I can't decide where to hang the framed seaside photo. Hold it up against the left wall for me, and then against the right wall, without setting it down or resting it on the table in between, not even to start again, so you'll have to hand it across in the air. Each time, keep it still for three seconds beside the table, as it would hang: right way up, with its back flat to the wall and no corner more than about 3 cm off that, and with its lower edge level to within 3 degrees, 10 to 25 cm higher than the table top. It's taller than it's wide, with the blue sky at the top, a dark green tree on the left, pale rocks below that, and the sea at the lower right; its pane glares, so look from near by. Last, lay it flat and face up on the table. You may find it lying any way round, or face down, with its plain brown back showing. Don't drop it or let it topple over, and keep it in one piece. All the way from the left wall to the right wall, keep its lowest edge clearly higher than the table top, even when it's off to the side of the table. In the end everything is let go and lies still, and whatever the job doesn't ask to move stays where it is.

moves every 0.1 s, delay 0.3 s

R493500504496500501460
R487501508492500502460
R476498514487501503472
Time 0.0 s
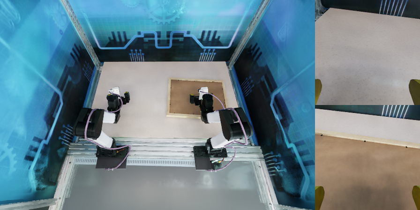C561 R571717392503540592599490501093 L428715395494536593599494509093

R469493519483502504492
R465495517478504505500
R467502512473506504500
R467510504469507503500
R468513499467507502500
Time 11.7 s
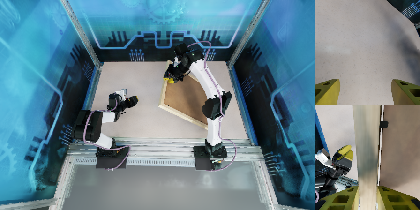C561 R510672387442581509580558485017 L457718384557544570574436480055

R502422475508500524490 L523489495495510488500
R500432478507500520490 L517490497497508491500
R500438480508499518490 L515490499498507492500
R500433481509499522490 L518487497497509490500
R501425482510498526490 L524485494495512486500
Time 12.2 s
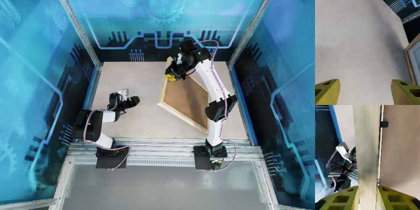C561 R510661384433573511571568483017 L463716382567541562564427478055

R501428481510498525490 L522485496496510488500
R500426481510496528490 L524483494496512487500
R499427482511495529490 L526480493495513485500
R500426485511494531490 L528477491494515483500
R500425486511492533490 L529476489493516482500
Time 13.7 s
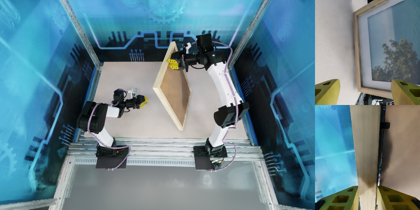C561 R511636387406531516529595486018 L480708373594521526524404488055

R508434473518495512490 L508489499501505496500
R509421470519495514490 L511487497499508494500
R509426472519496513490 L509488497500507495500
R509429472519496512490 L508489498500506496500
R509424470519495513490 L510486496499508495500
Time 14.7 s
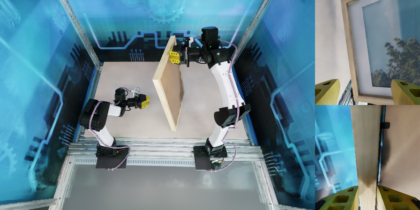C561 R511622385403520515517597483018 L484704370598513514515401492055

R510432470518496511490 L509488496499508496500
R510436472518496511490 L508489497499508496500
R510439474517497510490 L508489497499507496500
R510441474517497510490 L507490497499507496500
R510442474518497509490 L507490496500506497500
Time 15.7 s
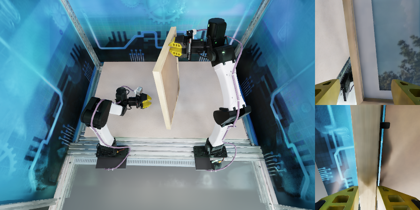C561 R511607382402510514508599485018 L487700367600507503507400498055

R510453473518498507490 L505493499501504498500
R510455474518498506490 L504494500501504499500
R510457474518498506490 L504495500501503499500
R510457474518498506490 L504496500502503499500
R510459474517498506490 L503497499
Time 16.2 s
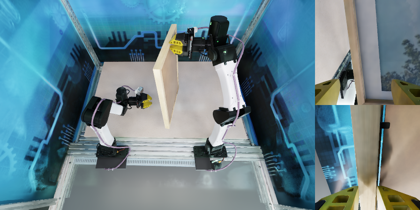C561 R511604381401508514506599485018 L488699367600506501506400499055

R510460475517498505490 L503498500
R508465477516499505490 L502498500
R506473480513499504490
R503485489508500502490
R501497498
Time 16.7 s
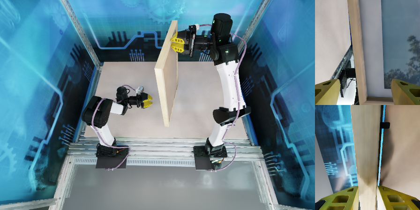C561 R513599379401504513503600492018 L489698367600505499505400498055

R499506509
R498508512498502499490
R498508512498502499490
R498508511498502499490
R498508511498502499490
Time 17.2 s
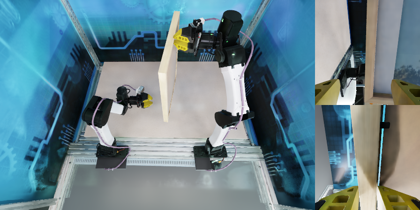C561 R514591372401499511500600503018 L489698367600505498505400498055

R498508510498502499490
R498507509
R499506507
R500503504
hold
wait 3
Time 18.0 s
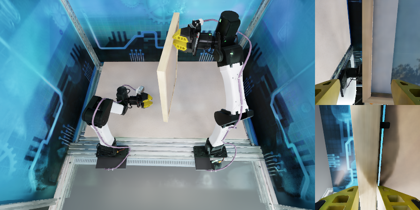C561 R514593375401500513500600501018 L489698367600505498505400498055

hold
hold
R500499498
R500499498
hold
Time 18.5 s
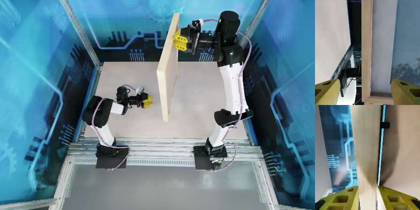C561 R514593375401501513501600500018 L489698367600505498505400498055

L508500497499503498500
L517501494499506497500
L530501490499510494500
L536497488500512492500
R500498498 L527493491501509493500
R500497498 L524489492502506494500
R500497498 L521487494503504494500
R500497498 L523491494502504495500
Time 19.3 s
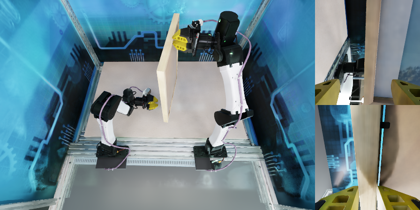C561 R514594375401501513501600500018 L499702363599500486501400502055

R500497498 L521497496500503496500
R500497498 L515497500499500497500
R501497498 L512497503499498497500
R501497498 L511497505499496498500
R501497498 L510498505499496498500
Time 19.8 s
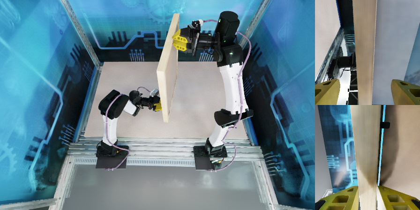C561 R514594375401501513501600500018 L508699359597496475496400500055

R500497498 L510499505499496498500
R500497498 L510499506499495498500
R500497498 L510499506499495499500
R501498498 L508499506499495499500
L505499507499495499500
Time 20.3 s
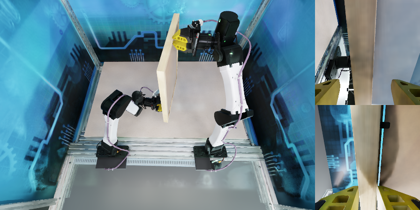C561 R514594375401501513501600500018 L512699357596495473495400500055

L504499507499495499500
L504499507499495499500
L504499507499496499500
L504499507499496499500
L503499506499496499500
L502499504
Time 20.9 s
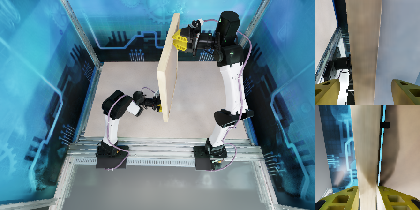C561 R514593375401501513501600501018 L514699357596494474494400500055

L501499502
L500500501
hold
L499500499500501500460
L499501499501501500460
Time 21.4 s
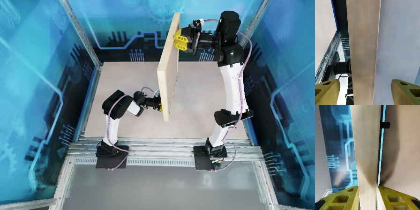C561 R514593375401501514501600501018 L515699359597493477493400500055

L499501499501501500464
L499502498500501501473
L499502498500501501473
L499502498500501501473
L499502498
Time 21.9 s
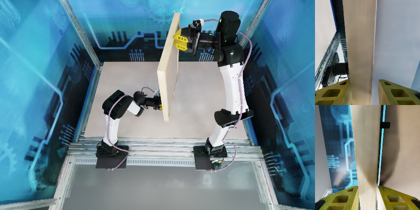C561 R514593375401501514501600501018 L515698359597493478493400500027

L499502498
L499502498
L499502498
L499502498
L499502499
L499502499
L499501499
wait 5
R499502501498500500490 L499498499502500499490
R499504503497500499490 L499495499503500498490
R498507504495500499490 L499492500505500497490
R498507504495500499490 L499492500505500497490
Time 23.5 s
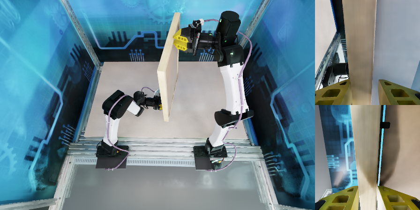C561 R514593375401501514501600501018 L515698359597493478493400500027

R498507504495500499490 L499492499505500497490
R498508504495500499490 L499492499504500497490
R498508504495500499490 L499492499504500497490
R498508504495500499490 L500492499504500497490
R498507504495500499490 L499492499504500497490
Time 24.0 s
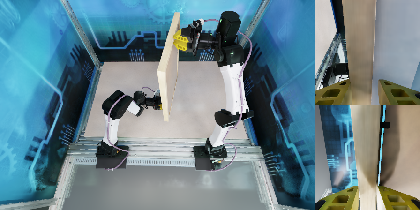C561 R514593375401501513501600501018 L515698359597493478493400499027

R498507504495500499490 L499493499504500497490
R498507504495500499540 L500493499504500497490
R499507504495500499540 L500493499504500497490
R499508504496500499540 L500491500504500497490
R497515508494498498517 L502484503505499495490
R496517509494498497511 L502484504505499495490
R496519511493498497500 L502484505505498495490
R496519511493498497500 L502484504505498495490
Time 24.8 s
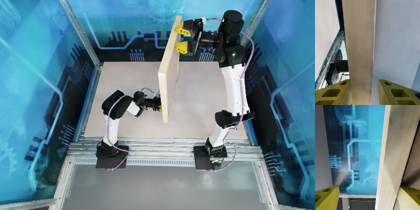C561 R515590374401499516499600503064 L514701358597496476496400500027

R496519510493498497500 L502484505505498494490
R496519510493498497500 L502484505505498494490
R496518509492498497500 L502484504505498494490
R496518509492498497500 L501484504506498494490
R496517508492498498500 L501485503506498494490
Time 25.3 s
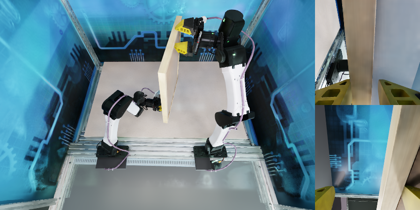C561 R515590374401498516499600505070 L514701358597496476496400501027

R497517506491498498500 L501485503506499494490
R497517506492498498500 L500486501507499494490
L497493495508500495490
R502486494507501502500 L496497490509502496490
R503481492510501503500 L495497489509503496490
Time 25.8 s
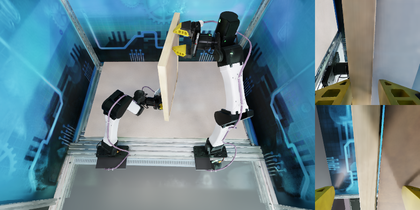C561 R514596377401503514502600494071 L516698361598494479495400504027

R503481493510501503500 L495497489509503496490
R503481493510501503500 L496497490509503496490
R503482493510501503500 L496496491509503496490
R503482493510501502500 L497496493509502496490
R503485494508501502500 L497495494509502496490
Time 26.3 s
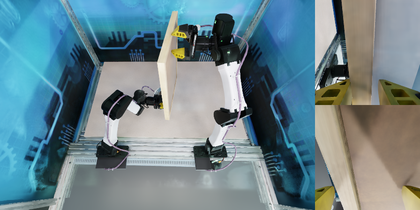C561 R513599378401505512503599488071 L516698361598494480495400504027

R503489496506501501500 L498493496508501495490
R502494499504501501500 L499492497506501495490
R501497501 L499492499505500495490
R501500502 L499491499505500495490
R501501502 L499491499505500495490
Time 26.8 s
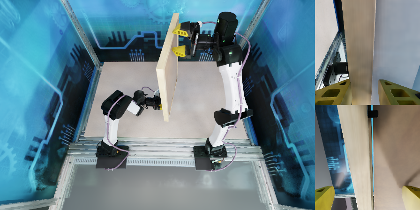C561 R514595376401502512502600496071 L515699359597495478495400501027

R501502501 L499491499505500495490
R501502502 L499491500505499495490
R501502501 L499491500505499495490
R500503502 L499491500505499495490
R500503501 L499491500505499495490
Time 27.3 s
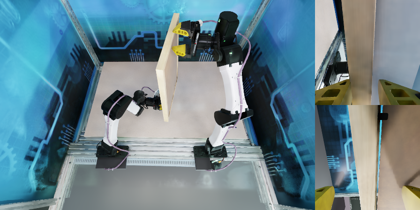C561 R514594376401501513501600498071 L515699359597495477495400501027

R500503501 L499491500505499495490
R500502502 L499491500505499495490
L499491500506499495490
L499491499506499495490
R515501499500502499500 L499491500506499496490
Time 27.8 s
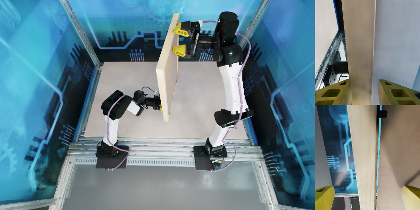C561 R514595375401501513501600498071 L515699359597495477495400501027

R530500496 L499491500506499496490
R530500495500503499500 L499491500506499496490
R533500490502504499500 L499491500507499495490
R534502488504506499500 L499491500507499495490
R537503489505507498500 L499491500507499495490
R540501495511512497500 L496490501508498496490
R537501498514514495500 L492490502509496498490
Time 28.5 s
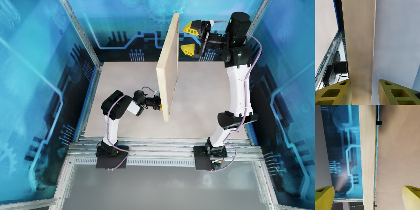C561 R524594376402502521501600498071 L515699359597495477495400502027

R533506504515516494500 L486488505511494499490
R532505509518518493500 L481484509514491501490
R530507514519519492500 L475482515515488503490
R530506518520521491500 L470488519513485507490
R528504521520521490500 L467498521508484511490
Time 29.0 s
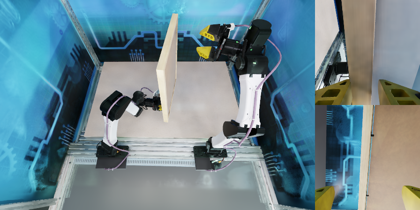C561 R540596374408502539506600508071 L513698358598495480495400499027

R528504522521522489500 L466509521501482515490
R528503523521522489500 L465516521496481517490
R528503522521522489500 L463520520492480518490
R525500520519519490500 L461520519491480519490
R521497517518516491500 L459520517490480519490
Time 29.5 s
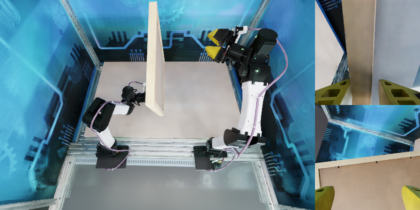C561 R550600379420502560519595523071 L501682364600496498496407463027

R515494512514511493500 L470526510486486516490
R510494508510508495500 L470525507485487515490
R507493505507505497500 L468522506485487515490
R506495503505504498500 L472520505483489512490
R505496503504503498500 L468511504486488511490
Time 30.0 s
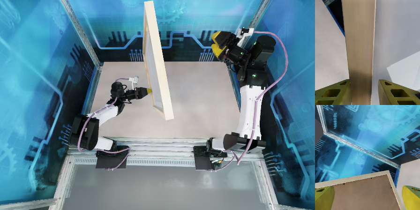C561 R557602385432498574533588533071 L487675371596506526519417447027

R505497503504503498500 L467504503489488511490
R504498502503502498500 L473503500488491509490
R502499501 L471497499490490509490
L470495497491490509490
L474500496488491507490
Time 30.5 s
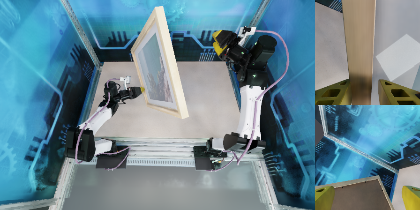C561 R558601385434496575535587535071 L476675375588515545540424448027

L472498496488490507490
L470497495488489508490
L475501494486491505490
L473497493487490505490
L472496491488490506490
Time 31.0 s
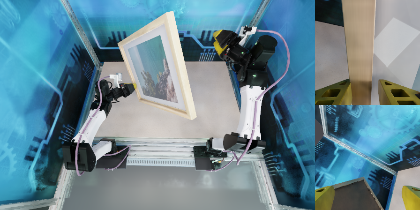C561 R559601385435496576537586536071 L464667377577519561558439447027

L477499491486492503490
L475495490487490504490
L474494489487489504490
L480498489486491501490
L477496488487490502490
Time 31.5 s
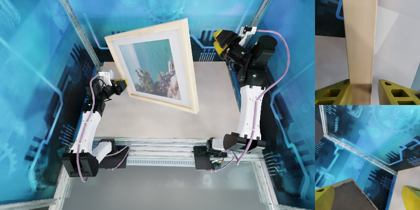C561 R559601385435496576537586536071 L452659379561522576576455452027

L476495487487489503490
L481499488486491500490
L479495488487489501490
L477494487487488501490
L482498488487491498490
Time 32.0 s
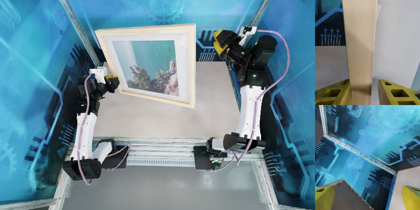C561 R559601385435496576537586536071 L441651379544525587589473463027

L479495488488489500490
L477494488488488501490
L484498488487491498490
L481495490488489499490
L478496491487488500490
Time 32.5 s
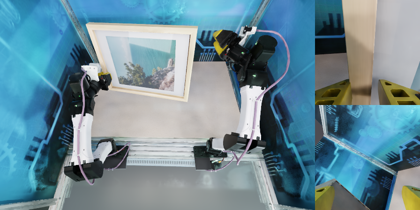C561 R559601385435496576537586536071 L431642378525526593597491477027

L472493491487485503490
L468490491488483505490
L467491491488482505490
L468492491487482505490
L468492491487482505490
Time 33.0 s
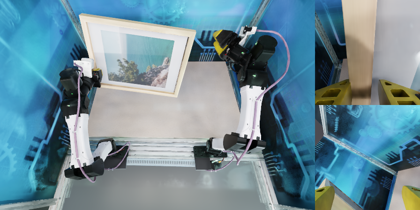C561 R558601385435496576537586536071 L421631375504526597599513493027

L467492491488481506490
L467492490488481506490
L467491490489481506490
L468490490489481506490
L469490490490481507490
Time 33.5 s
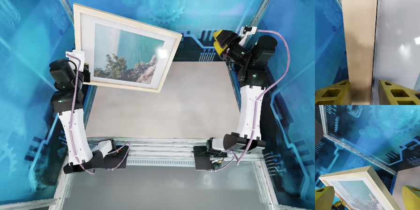C561 R558601385435496576537586536071 L408619372476527593591539513027

L470490490490480507490
L470490490491480508490
L471490491491480508490
L473490491492481508490
L474490492491481509490
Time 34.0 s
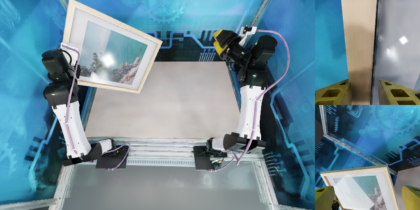C561 R558601385435496576537586536071 L395610369449526582574562526027

L476490493492481509490
L477491493492481509490
L477492494492481509490
L477491494491481510490
L478489495492480511490
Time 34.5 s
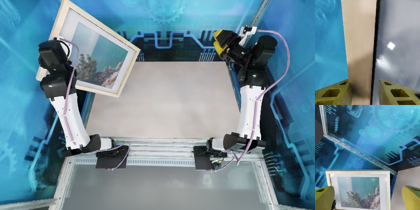C561 R558601385435496576537586536071 L385604366427521565550581531027

L479488496493480511490
L480486496494480511490
L482485497494480511490
L483485497494480510490
L488489497497484507490
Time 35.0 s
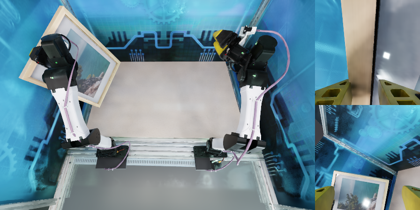C561 R558601385435496576537586536071 L377601364411515543527594522027

L489491497497485506490
L490493498496486505490
L490496500495487504490
L489500504492486504490
L489502506489486503490
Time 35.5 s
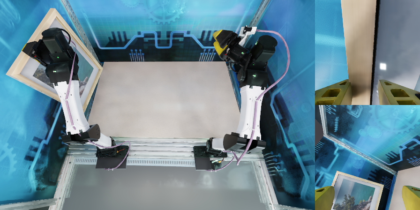C561 R558601385435496576537586536071 L372595362403505523509599515027

L490504506490487502490
L491507507490489501490
L493508508492493500490
L494510509494496499490
L494512512495499498490
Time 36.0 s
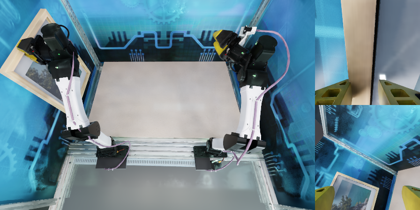C561 R558601385435496576537586536071 L370591361400499507500600508027

L494514515495501498490
L494515516495502498490
L494514516495502498490
L495514515495502498490
L496511511496502498490
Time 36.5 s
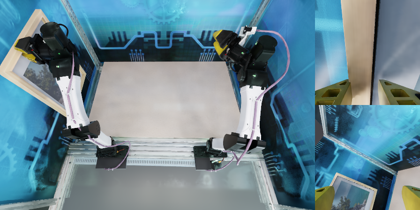C561 R558601385435496576537586536071 L369590359400498501498600506027

L498508505497502498490
L500503500497502499490
L501500497
L501499496
L501498495
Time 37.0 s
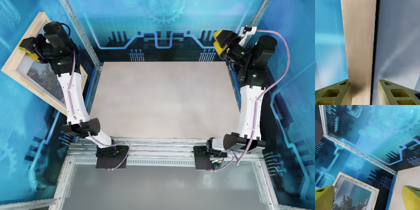C561 R558601385435496576537586536071 L368594364400499501499600503027

L501497495
L501497495
L501497495
L501496495
L501497495
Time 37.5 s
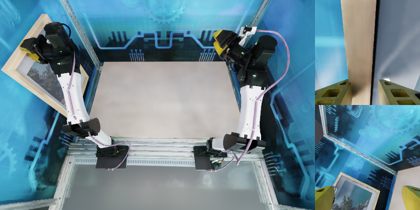C561 R558601385435496576537586536071 L368595364400500503500600501027

L501497495
L494497495
L487497497
L482499499
L483499502
L486501507
L489502510
L490504512499503500490
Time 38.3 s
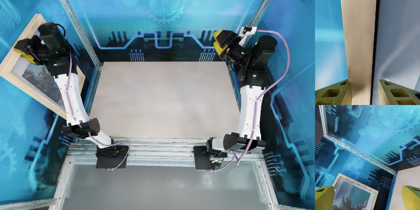C561 R558601385435496576537586536071 L364594361400500500500600502027

L489506513498502500490
L488506513
L488506513
L489506515
L492506516
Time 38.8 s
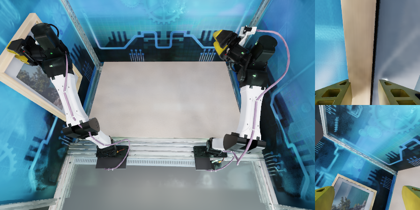C561 R558601385435496576537586536071 L360592359400499500499600503027

L494506517
L495506517
L495506516
L495506516
L495505514
